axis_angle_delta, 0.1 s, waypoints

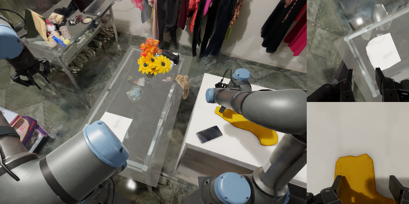R 496 -439 95, 0 0 -100, 85 -53 0, 70. L 357 457 504, -1 -1 -100, 76 -65 0, 36. Camera -95 -11 1031, 56 2 -83, 1 -100 -2

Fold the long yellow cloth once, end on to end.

right position: 0.0 0.2 -0.4; rotation: -0.10 0.37 0.92 0.5; gripper: 7.0
left position: 0.0 -0.1 0.1; rotation: 0.22 -0.65 0.72 0.7; gripper: 3.5
